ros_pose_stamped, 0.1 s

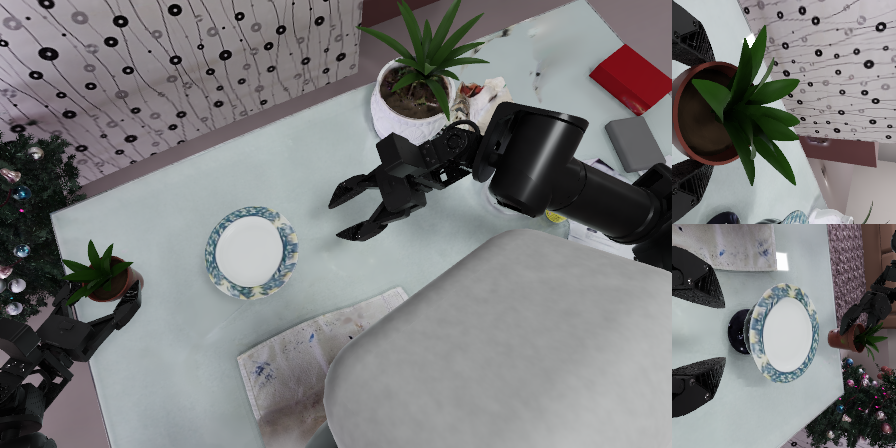R 355 -12 217, 7 76 -64, 100 -9 1, 50. L 420 419 127, 74 -52 -43, -57 -82 0, 79. Camera 152 62 858, 29 -10 -95, -34 -94 0
right_pose: {position: {x: 0.3546, y: -0.0123, z: 0.2171}, orientation: {x: -0.668, y: -0.613, z: -0.314, w: 0.284}}
right_gripper: {position: 0.0503}
left_pose: {position: {x: 0.4201, y: 0.4185, z: 0.1271}, orientation: {x: 0.806, y: -0.254, z: 0.510, w: 0.160}}
left_gripper: {position: 0.0791}

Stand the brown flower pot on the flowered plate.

right_pose: {position: {x: 0.3546, y: -0.0122, z: 0.2170}, orientation: {x: -0.668, y: -0.613, z: -0.314, w: 0.284}}
right_gripper: {position: 0.0500}
left_pose: {position: {x: 0.4210, y: 0.4187, z: 0.1439}, orientation: {x: 0.804, y: -0.254, z: 0.513, w: 0.159}}
left_gripper: {position: 0.0378}
